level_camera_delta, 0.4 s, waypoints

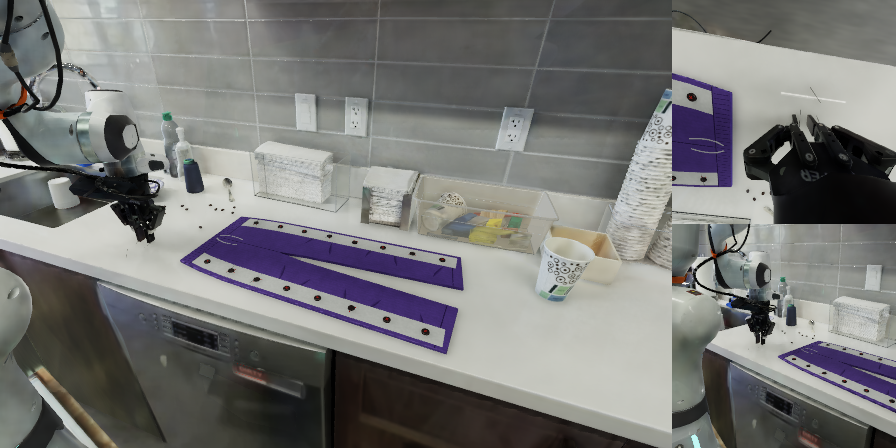R -475 453 741, 0 100 -3, -97 0 23, 24. Camera 481, 1 49 87, 100 -1 0

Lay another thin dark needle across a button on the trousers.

R500516503503500499499
